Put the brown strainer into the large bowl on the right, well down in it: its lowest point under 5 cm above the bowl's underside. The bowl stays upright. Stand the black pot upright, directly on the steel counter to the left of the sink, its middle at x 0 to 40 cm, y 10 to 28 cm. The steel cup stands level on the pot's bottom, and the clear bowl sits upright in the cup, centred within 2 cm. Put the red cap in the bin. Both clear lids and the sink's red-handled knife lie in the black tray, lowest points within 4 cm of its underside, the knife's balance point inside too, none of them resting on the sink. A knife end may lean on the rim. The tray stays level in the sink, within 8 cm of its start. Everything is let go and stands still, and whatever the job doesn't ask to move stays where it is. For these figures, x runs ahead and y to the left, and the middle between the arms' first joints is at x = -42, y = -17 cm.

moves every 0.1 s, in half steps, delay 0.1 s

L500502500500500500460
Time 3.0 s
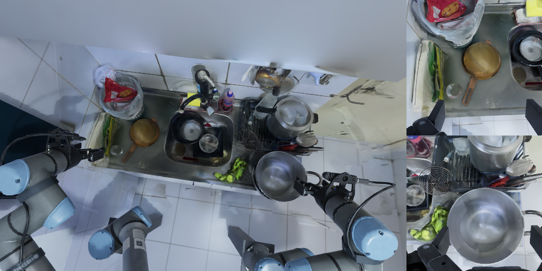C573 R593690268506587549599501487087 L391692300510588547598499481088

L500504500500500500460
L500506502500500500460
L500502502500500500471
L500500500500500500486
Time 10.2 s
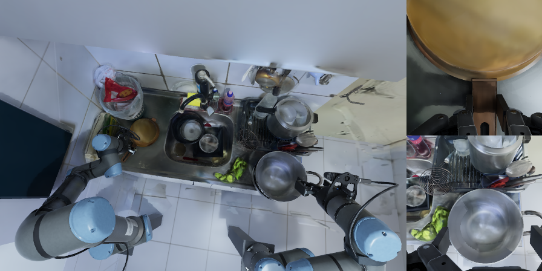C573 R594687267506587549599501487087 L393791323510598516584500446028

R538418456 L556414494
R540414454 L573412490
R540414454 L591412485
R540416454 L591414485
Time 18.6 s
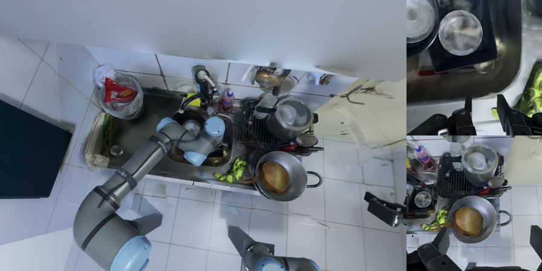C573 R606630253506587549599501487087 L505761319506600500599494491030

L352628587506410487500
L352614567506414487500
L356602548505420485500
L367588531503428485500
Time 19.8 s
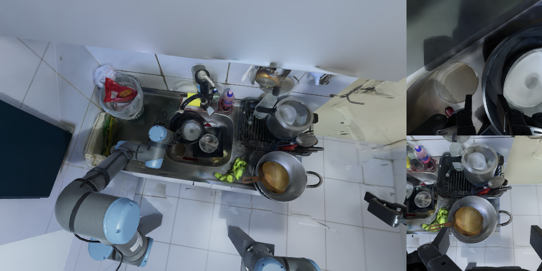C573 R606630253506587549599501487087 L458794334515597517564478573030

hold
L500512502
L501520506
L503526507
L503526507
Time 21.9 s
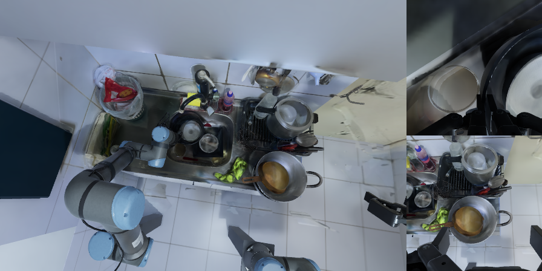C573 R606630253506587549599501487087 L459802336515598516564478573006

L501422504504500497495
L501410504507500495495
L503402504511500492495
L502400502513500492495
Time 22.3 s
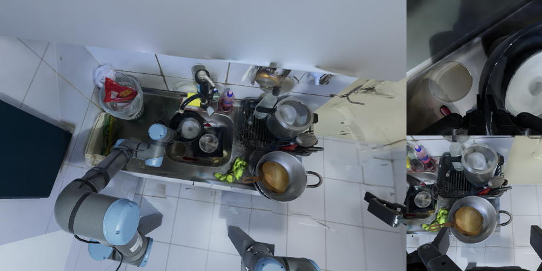C573 R606630253506587549599501487087 L459789337517597518564475573006

L502436502507500495495
L500470502
hold
hold
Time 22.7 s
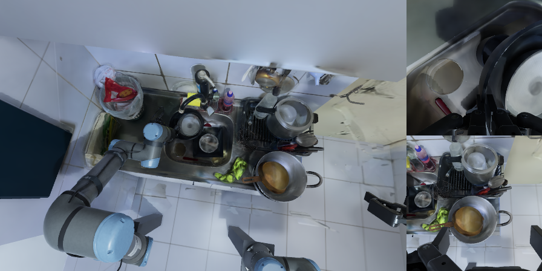C573 R606630253506587549599501487087 L459779337520596522563471572006

hold
L482498501
L435496498
L370494488
L316494474498500502495
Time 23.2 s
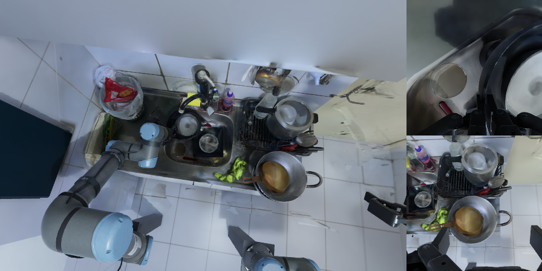C573 R606630253506587549599501487087 L449779336520596522563470572006

L292496454
L290498436
L312502420
L342506418502500498495
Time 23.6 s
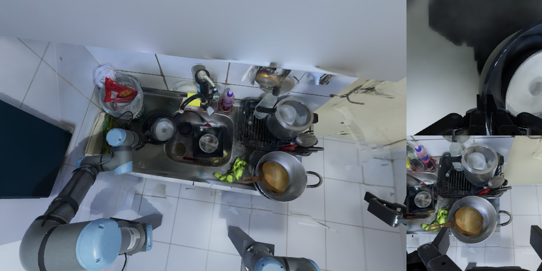C573 R606630253506587549599501487087 L412779326519596521563472572006

L385508428
L430506452
L471502477
L495500495
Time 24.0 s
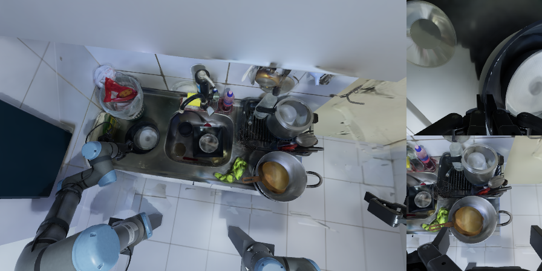C573 R606630253506587549599501487087 L396780316520596522563471572006

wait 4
L500508500
L500518500
L500526498
L502526498
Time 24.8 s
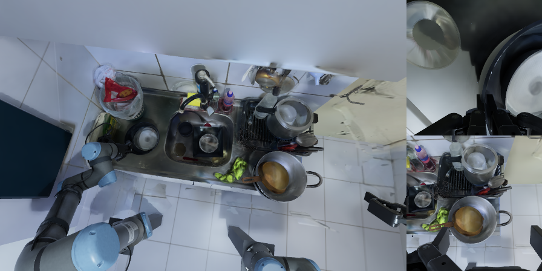C573 R606630253506587549599501487087 L397782316520596522563470572006

L502520498
L500516500
L500510498502500500525
L500504498502500500525
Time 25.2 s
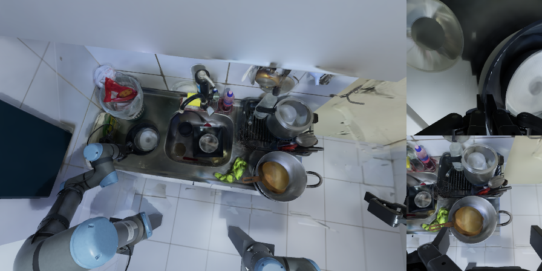C573 R606630253506587549599501487087 L397785316520595522563470572006

L502500498500500500525
L500498500498500500513
L497484496
L492470491
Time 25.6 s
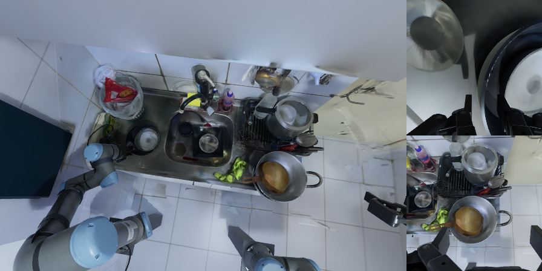C573 R606630253506587549599501487087 L397785316520595522563470572030

L502436487500500500492
L512414486500502500492
L550406495500506500492
L578416504500510500500
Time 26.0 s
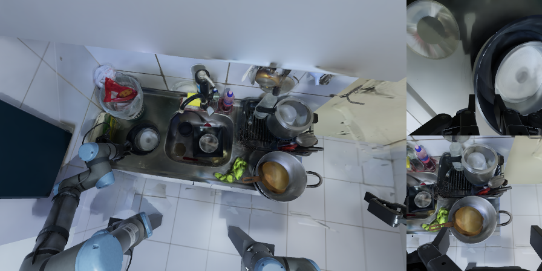C573 R606630253506587549599501487087 L399771314520595522564470571022

L600426512500512502500
L598424510500512502500
L562452505498508502500
L527478501
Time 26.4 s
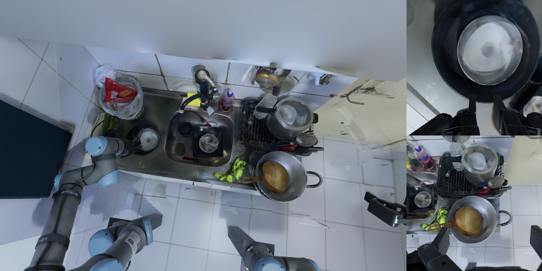C573 R606630253506587549599501487087 L416758316521596520569471566022

hold
hold
hold
L507506505
L528520521
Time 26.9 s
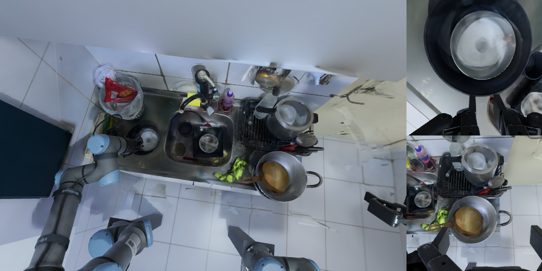C573 R606630253506587549599501487087 L416758316521596520569471566022

L560538546
L598562565
L634586572498500502500
L667610566
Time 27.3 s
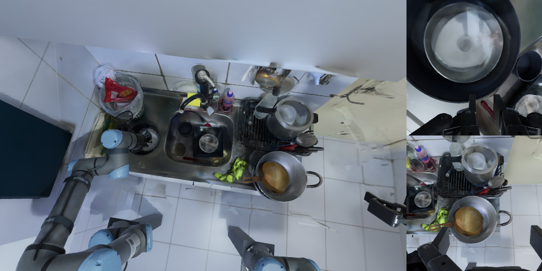C573 R606630253506587549599501487087 L431768326521596520569471566022

L693632551
L708648526
L711656499
L699652475500500498500
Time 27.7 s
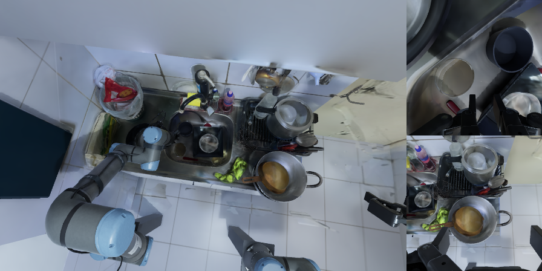C573 R606630253506587549599501487087 L467793332520596519569472566022

L671638459
L632612455502500498500
L583572466
L535532483
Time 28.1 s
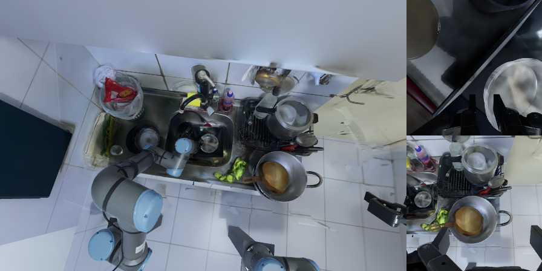C573 R606630253506587549599501487087 L493814325521596520569471566022

L509508496
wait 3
L503510504
L505520507
L508526509
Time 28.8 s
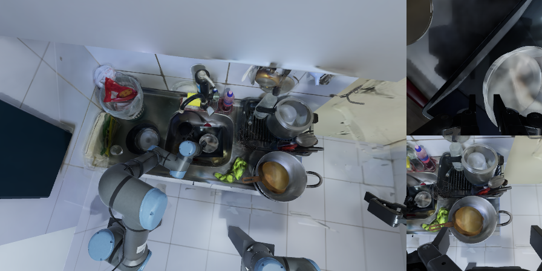C573 R606630253506587549599501487087 L495816325521596520569471566022

L507526507
L505520503
L502516502
L502506502500500500478
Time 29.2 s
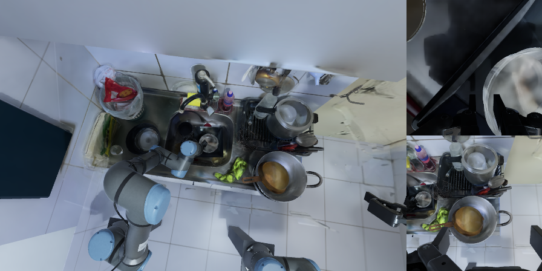C573 R606630253506587549599501487087 L496820326521596520569471566022

L502502502500500500478
L500500500500500500478
L500500498500500500494
hold
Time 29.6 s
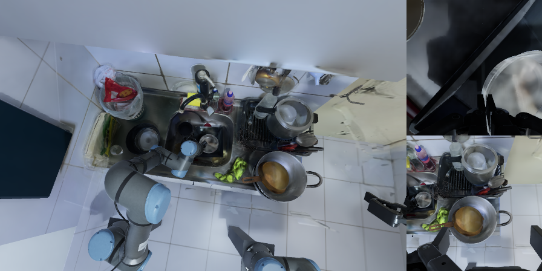C573 R606630253506587549599501487087 L496821327521596520569471566004

hold
L500488500
L500476500
L500444500
L500420500
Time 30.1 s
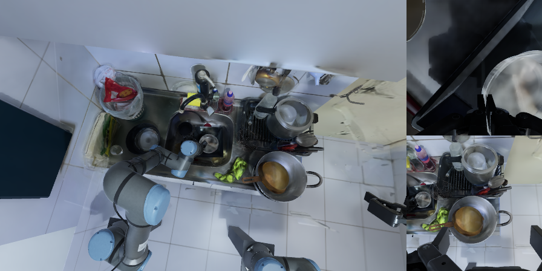C573 R606630253506587549599501487087 L496817326521596520569471566004

L486406501
L472410501
L440416503500504500496
L421420503500506500496
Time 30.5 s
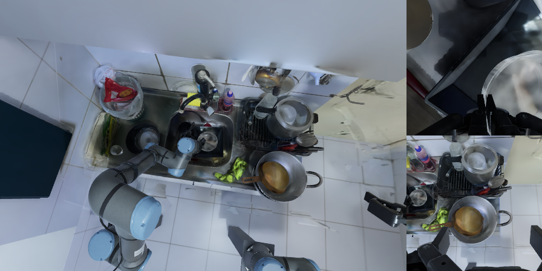C573 R606630253506587549599501487087 L491802326521596520569471566004

L405424502500508500496
L405424502502506500496
L403424502502506500496
L405424502502506498496
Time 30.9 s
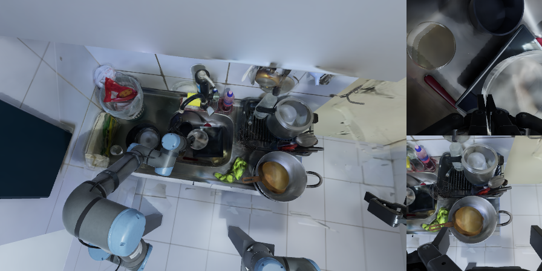C573 R606630253506587549599501487087 L476790326521596519572471563004

L405424502500506498496
L405424502500506500496
L405424502500506500496
L405424502502508500496
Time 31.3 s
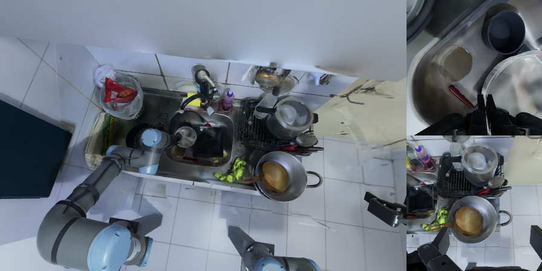C573 R606630253506587549599501487087 L457775326522596518575471560004

L405424502502506500496
L405424502502506500496
L404426500500506500496
L403424502500508500496
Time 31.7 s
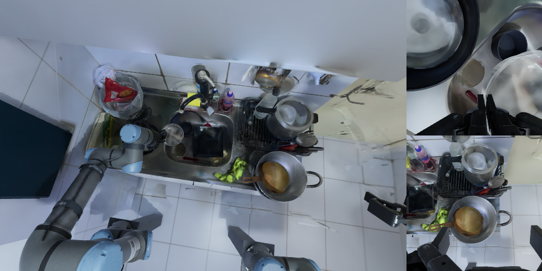C573 R606630253506587549599501487087 L439762326524596517577471557004

L403424502500506500496
L403422504502506500496
L440450503
L474476503
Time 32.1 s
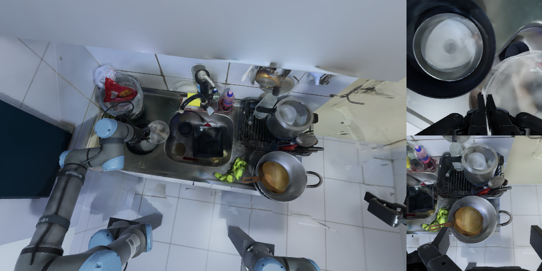C573 R606630253506587549599501487087 L423750327524596516579471554004

hold
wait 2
L475536507
L419616513
L372688504
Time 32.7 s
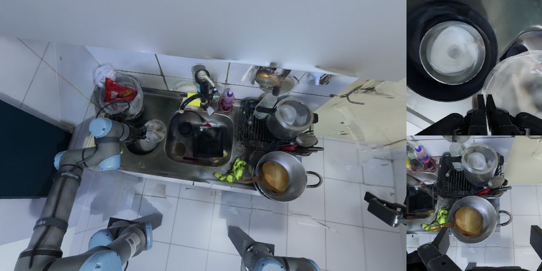C573 R606630253506587549599501487087 L418756328524596517579471553004

L382674492
L439594487
L483526495
hold
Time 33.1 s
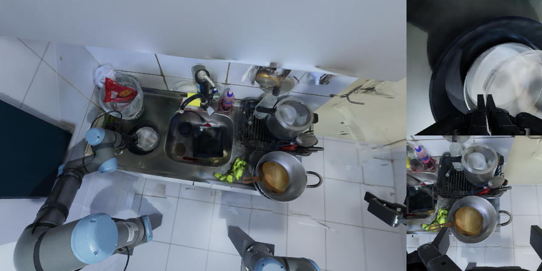C573 R606630253506587549599501487087 L403778327524596517579471554004

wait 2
L500508500
L500518500
L500526500
L500526500
L500524500
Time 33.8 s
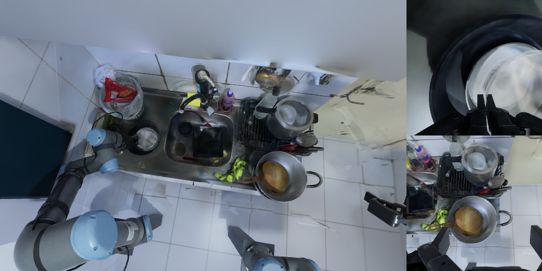C573 R606630253506587549599501487087 L403781327524596517579471554004

L500524500
L500520500
L500516500
L500508500500500500516
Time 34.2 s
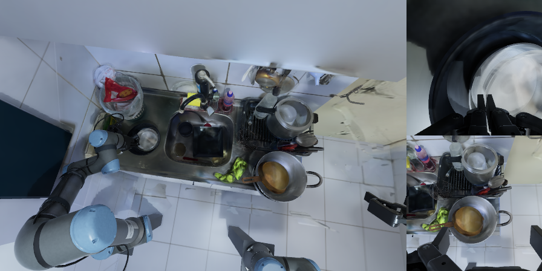C573 R606630253506587549599501487087 L403785327524596517579471554004

L500504500500500500516
L500500500500500500516
L500498500500500500506
L495484497
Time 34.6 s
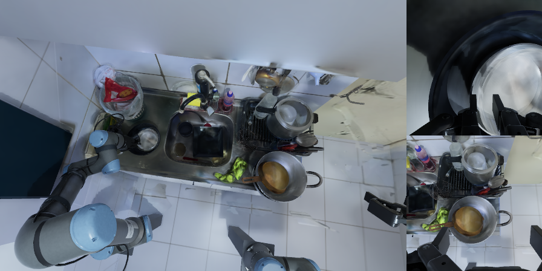C573 R606630253506587549599501487087 L403785327524596517579471554020

L493470495
L497436494498498502500
L507412495495496505500
L541404502490494514500
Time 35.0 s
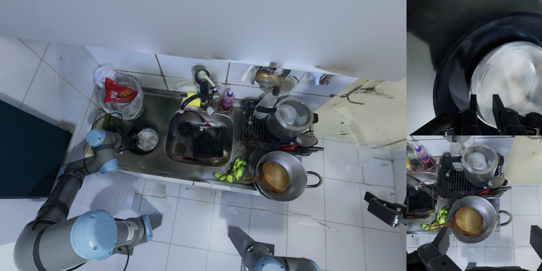C573 R606630253506587549599501487087 L403776326523596515579472555020

L573414511487492519500
L597424516484490523500
L594424515484488523500
L594426515482490524500
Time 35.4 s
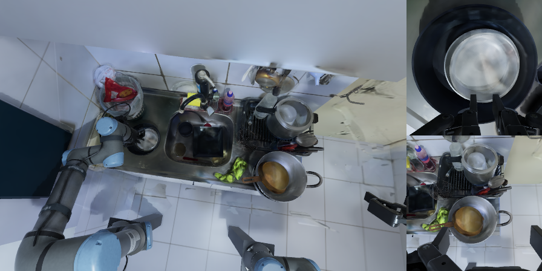C573 R606630253506587549599501487087 L418761328510599507578488561020

L594426515484490521500
L561452511488494514500
L525480503495496507500
hold
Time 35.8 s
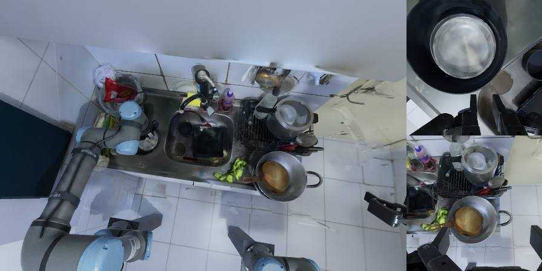C573 R606630253506587549599501487087 L430752329500600500576500565020

hold
hold
L508514509
L529552525
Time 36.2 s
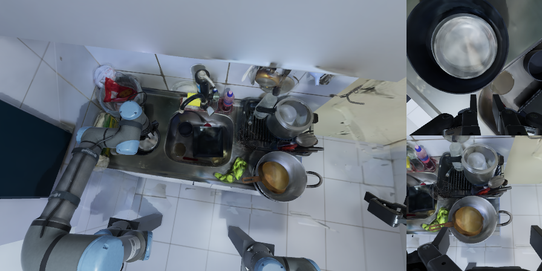C573 R606630253506587549599501487087 L430753330500600499576501565020

L560610546
L590664554
L613706548
L623728528
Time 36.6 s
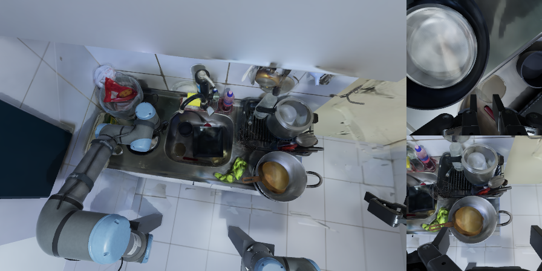C573 R606630253506587549599501487087 L444778338500600500576501565020

L623732505
L609716483
L584676472
L552616476
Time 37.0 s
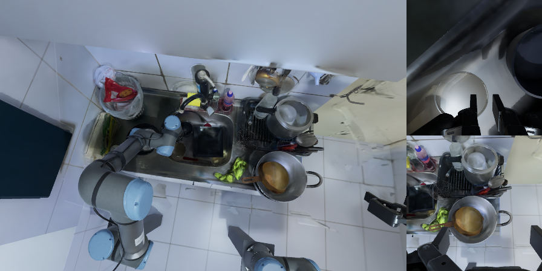C573 R606630253506587549599501487087 L462813338499600500576501565020

L524552485
L507514495
hold
hold
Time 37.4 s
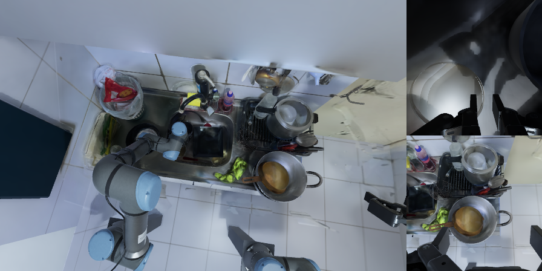C573 R606630253506587549599501487087 L467823335499600499576501565020

hold
L500502500
L498504500
L498504500
L498506500
L498506500
L498508500
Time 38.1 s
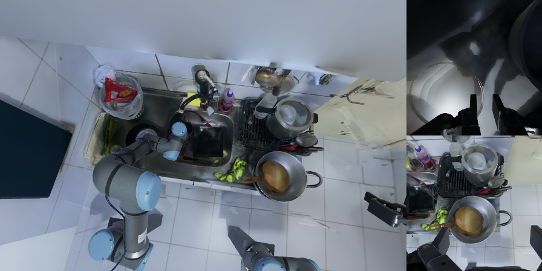C573 R606630253506587549599501487087 L467824335500600499576501565020

L498506500
L498508500
L498508500
L498508500
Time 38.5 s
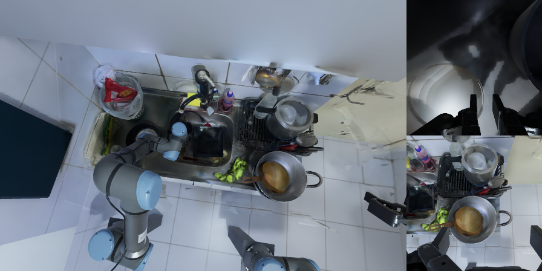C573 R606630253506587549599501487087 L467825336500600500576501565020

L498506500
L498506500
L498506500
L500506500
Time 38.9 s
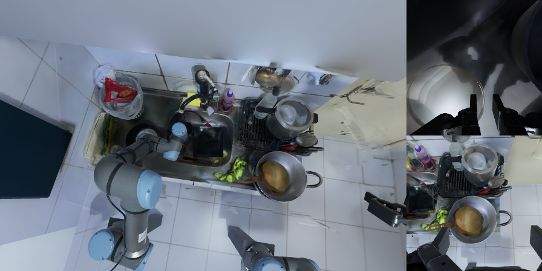C573 R606630253506587549599501487087 L466826336500600500576501565020

L500506500
L500506500
L500504500
L500504500
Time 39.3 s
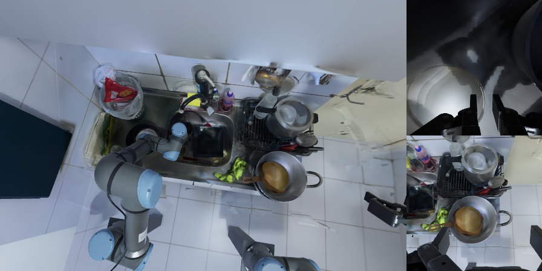C573 R606630253506587549599501487087 L466826336500600499576501565020

L500504500
L500506500
L500504500
L500504500
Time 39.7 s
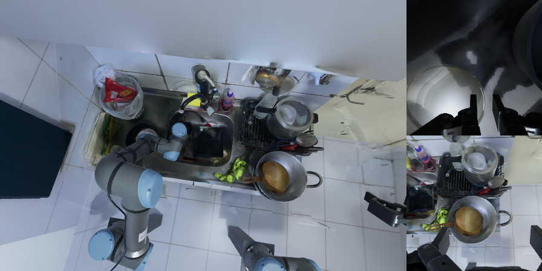C573 R606630253506587549599501487087 L466827336500600499576501565020

hold
L500504500
L500504500
L500500500
L500500500
L500498500
L500496500
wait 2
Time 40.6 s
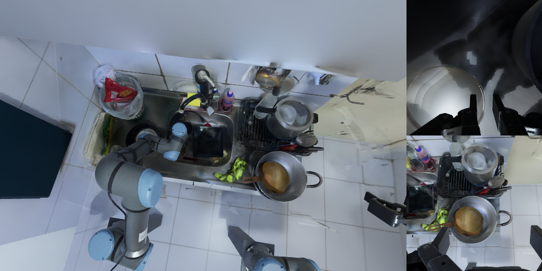C573 R606630253506587549599501487087 L467827336499600499576501565020

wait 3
L500496500
L500496500502500500480
L500498500502500500480
L500500500502500500480
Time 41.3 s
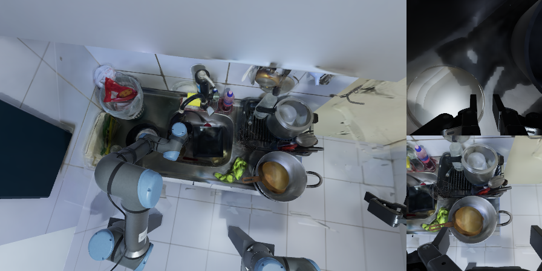C573 R606630253506587549599501487087 L467827336500600500576500565005

L500500500500500500495
hold
hold
L500480500
L500460500
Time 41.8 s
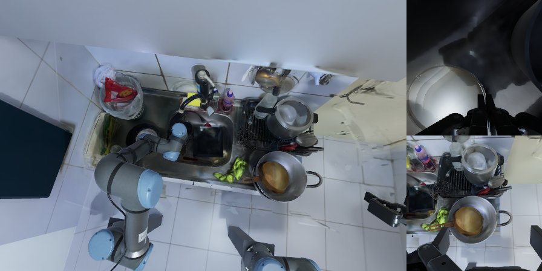C573 R606630253506587549599501487087 L467826336500600500576500565003

L500442500
L500442500
L500442500
L500442500
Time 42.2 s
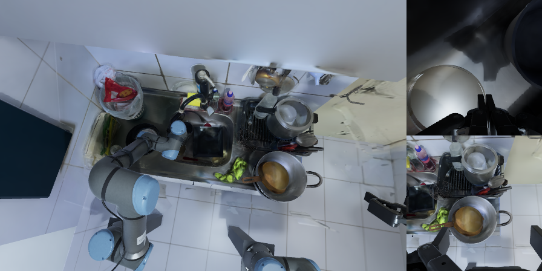C573 R606630253506587549599501487087 L467816336500600500576500565003

L517440503504500499497
L534436506506500497497
L565432512511500496497
L582428515515500495497
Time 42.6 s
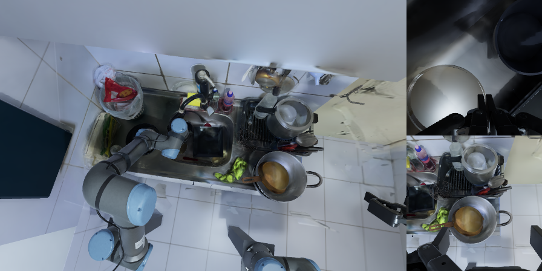C573 R606630253506587549599501487087 L472805337501600503576497565003

L596426514518500497497
L596424514518500497497
L561452509512500498497
L527478505
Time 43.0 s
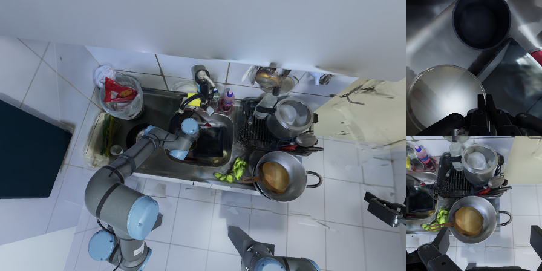C573 R606630253506587549599501487087 L488792339503599513576489565003

hold
hold
hold
L528528509
L594596523
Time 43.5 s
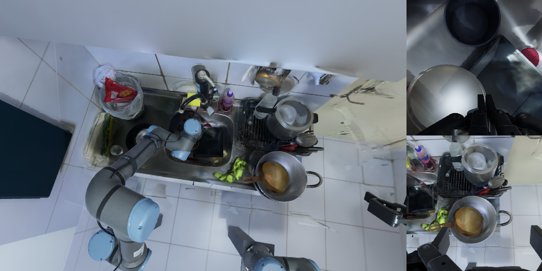C573 R606630253506587549599501487087 L489793339503599514575488565003

L653666524
L645668511
L577596500
L522532498
